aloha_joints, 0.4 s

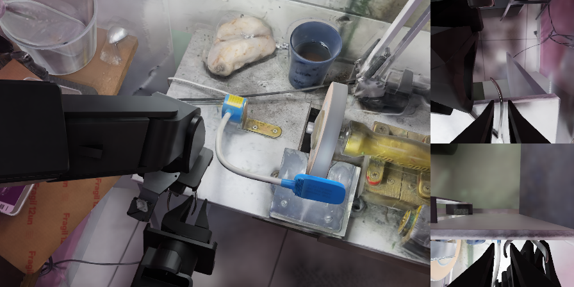R joints -56 8 96 -88 68 78 37, 511 8 11, 94 3 -34, -3 100 -1, 19. L joints -89 -178 46 58 -35 -33 54, 526 52 13, -13 2 -99, 9 100 0, 16. Camera 275 -99 723, 43 14 -89, 31 -95 0
[-1.553, -3.107, 0.811, 1.015, -0.612, -0.584, 0.949, 0.16, -0.978, 0.138, 1.683, -1.537, 1.193, 1.353, 0.639, 0.19]

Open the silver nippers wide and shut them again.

[-1.546, -3.104, 0.812, 1.026, -0.611, -0.588, 0.941, 0.18, -0.974, 0.137, 1.682, -1.550, 1.193, 1.353, 0.642, 0.20]
